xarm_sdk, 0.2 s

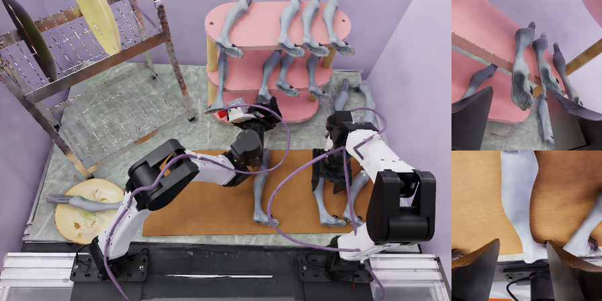R 220 -297 67, 4 -1 -100, -16 -99 0, 58. L 423 -110 200, 98 -7 16, -16 -71 69, 67. Camera -184 19 944, 52 -2 -86, 0 -100 3
right.set_servo_cartesian([220.4, -297.3, 66.7, -179.9, -2.4, -9.0])
right.set_gripper_position(563)
left.set_servo_cartesian([423.3, -109.7, 200.1, 76.7, -45.2, 95.6])
left.set_gripper_position(650)

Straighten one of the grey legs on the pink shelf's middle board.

right.set_gripper_position(561)
left.set_servo_cartesian([434.3, -113.2, 201.6, 77.1, -44.9, 94.7])
